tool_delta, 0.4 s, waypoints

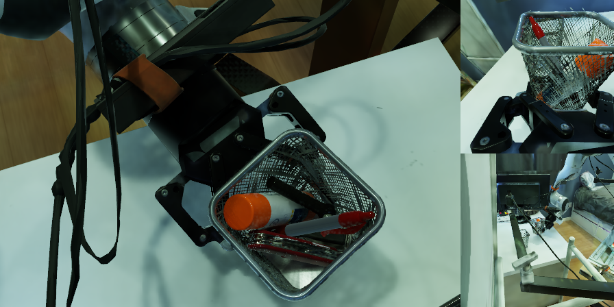R 53 486 185, 65 38 -66, -76 21 -62, 76. Camera 557, 0 88 47, 100 0 0

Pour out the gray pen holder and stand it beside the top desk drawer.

R506494501520491540475
